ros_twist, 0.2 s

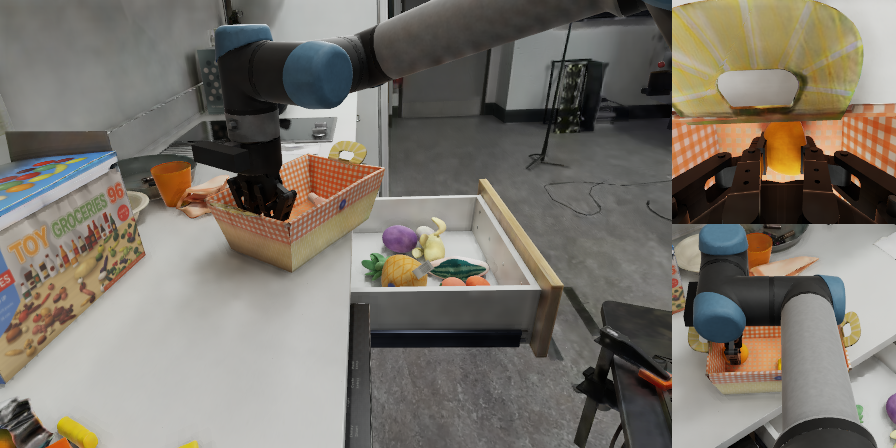R 736 -63 236, 1 1 -100, 97 -25 1, 24. Camera 379 456 557, 36 -81 -45, -92 -39 -4

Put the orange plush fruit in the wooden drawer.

twist: {linear: {x: -0.004, y: -0.003, z: 0.125}, angular: {x: 0.00, y: 0.00, z: 0.00}}
gripper: {position: 0.000}
